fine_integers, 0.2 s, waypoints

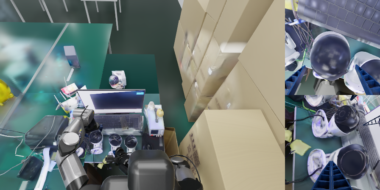R 343 186 133, 56 57 -60, 78 -13 61, 0. L 474 348 168, -1 0 -100, 38 -93 0, 96. Camera -54 15 1294, 63 -4 -77, -3 -100 3
34313,18602,13293,18762,20532,13846,0,47435,34832,16751,-30805,-6056,98,9619

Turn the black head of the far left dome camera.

34298,18611,13316,18744,20531,13864,0,47517,34850,18137,-30795,-6026,70,9726
